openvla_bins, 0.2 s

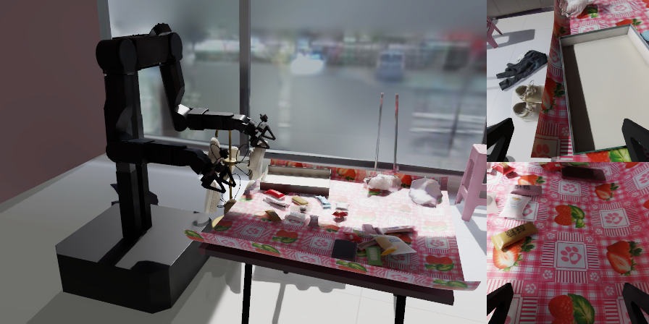R -57 93 1587, 74 65 -16, -34 17 -93, 99. L 129 -94 2061, 82 57 -2, -33 45 -83, 99. Base. Camera 778, 0 -94 -34

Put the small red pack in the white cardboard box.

128 128 128 128 128 128 253 128 128 128 128 128 128 253 136 128 128
